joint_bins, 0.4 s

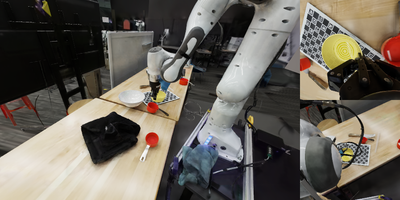R joints -9 -3 7 -155 -33 153 17, 413 -35 48, 5 -26 -97, -17 95 -26, 3. Camera 32 588 474, 48 -71 -52, -80 -60 8

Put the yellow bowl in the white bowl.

131 113 129 128 144 116 114 1
